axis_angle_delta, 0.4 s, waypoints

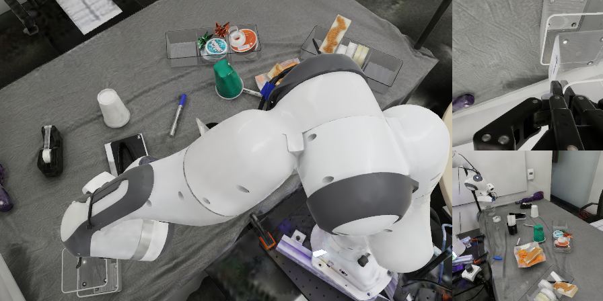R 372 483 176, 21 55 -81, -86 50 12, 3. Camera 14 371 1055, 35 -29 -89, -65 -76 -1

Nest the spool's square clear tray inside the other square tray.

position: -0.1 0.1 -2.3; rotation: 0.57 0.40 -0.72 0.7; gripper: 0.0
